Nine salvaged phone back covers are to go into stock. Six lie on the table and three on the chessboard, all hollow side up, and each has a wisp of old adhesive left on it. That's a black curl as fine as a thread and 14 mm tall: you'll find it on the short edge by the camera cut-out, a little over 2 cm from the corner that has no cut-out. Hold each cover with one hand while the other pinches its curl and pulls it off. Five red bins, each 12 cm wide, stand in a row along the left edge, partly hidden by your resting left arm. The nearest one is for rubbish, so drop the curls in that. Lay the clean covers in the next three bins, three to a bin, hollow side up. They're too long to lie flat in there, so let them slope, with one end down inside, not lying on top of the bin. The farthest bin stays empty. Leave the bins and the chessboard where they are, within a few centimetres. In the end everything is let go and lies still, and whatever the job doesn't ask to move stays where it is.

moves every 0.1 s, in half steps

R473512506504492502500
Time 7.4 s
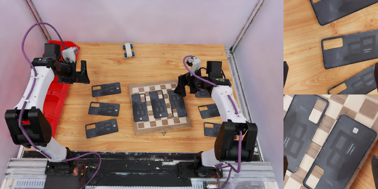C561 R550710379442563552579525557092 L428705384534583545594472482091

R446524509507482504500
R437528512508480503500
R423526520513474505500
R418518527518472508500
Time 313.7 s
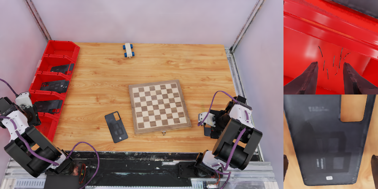C561 R602745335490599506513495599092 L374732341489588547596497528027

L554386499507498502500
L579404494508496500540
L594436486506494497540
L600476478500492492540
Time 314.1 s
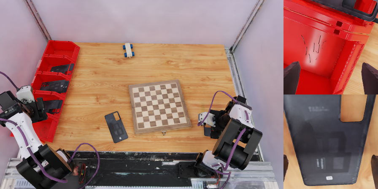C561 R602745335490599506513495599092 L384717342488584554597497526067

L570498478496490493527
L570512476495488491522
L570514478497488494511
L584514479500488494500
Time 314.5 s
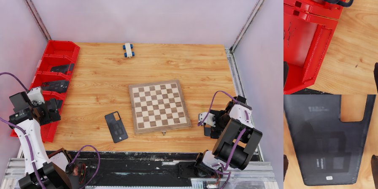C561 R602745335490599506513495599092 L397718340492584553596493526091

L561508484503488497500
L557510485503484497500
L559518484500482497500
L577524483502486496500
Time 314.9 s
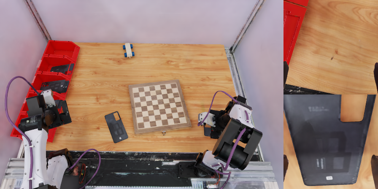C561 R602745335490599506513495599092 L410719338494583555596490525091

L553516486503484497500
L547514489504478499500
L548516490504476499500
L570522490506482500500
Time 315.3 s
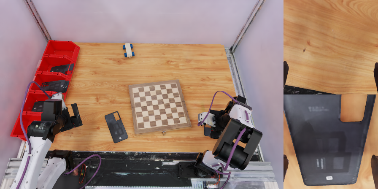C561 R602745335490599506513495599092 L422721335498583556596486524091

L547516492506480500500
L540514496508474500500
L541512500511470500500
L562518496511476500500
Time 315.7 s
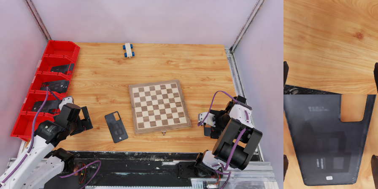C561 R602745335490599506513495599092 L433723333500582557595483525091

L544516500508478503500
L539516504510472502500
L545514507514472500500
L566514504517478498500
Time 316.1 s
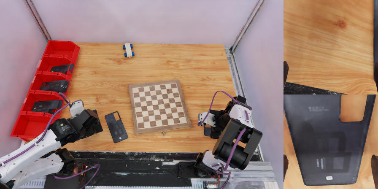C561 R602745335490599506513495599092 L443727330497583555594484529091

L552506509517482498500
L556500516521478494500
L566494521524480491500
L590490517526484490500
